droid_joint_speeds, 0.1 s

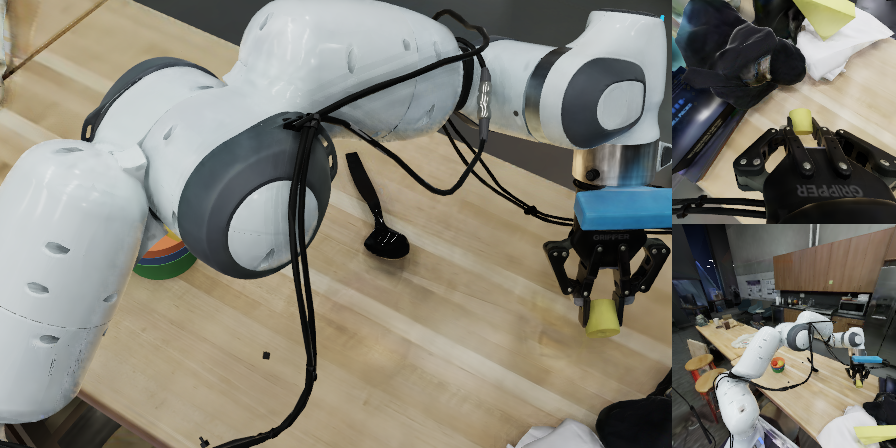R joints -19 43 -19 -78 -14 103 -53, 489 -451 71, -48 -23 -85, -39 92 -2, 34. Camera -100 -360 897, 57 23 -79, 38 -93 0

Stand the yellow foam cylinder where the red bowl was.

[0.00, 0.00, 0.01, -0.01, -0.01, 0.01, 0.01, 1.00]
